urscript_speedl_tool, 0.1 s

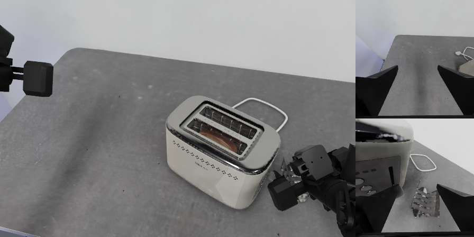R 270 526 347, -15 55 82, 90 -26 34, 84. L -316 348 451, 12 64 76, 99 1 -16, 86. Camera 630, 0 72 69, 100 0 0

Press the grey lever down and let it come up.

speedl(in_tool([-0.014, -0.005, 0.010, 0.00, 0.00, 0.00]), a=5) # right
rq_move(6) # right
speedl(in_tool([0.000, 0.000, 0.000, 0.00, 0.00, 0.00]), a=5) # left
rq_move(0) # left
